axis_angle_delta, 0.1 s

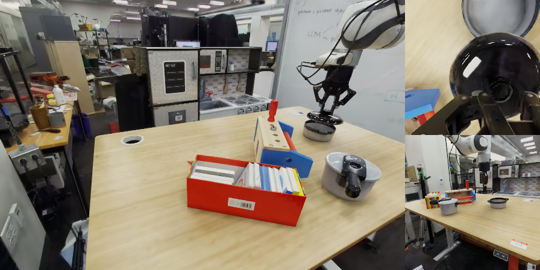R 618 -137 150, 0 1 -100, -81 -58 0, 30. Camera 249 639 392, 77 -46 -45, -51 -86 2

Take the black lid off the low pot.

position: -2.4 3.7 -1.3; rotation: -0.35 -0.07 -0.93 1.6; gripper: 0.0
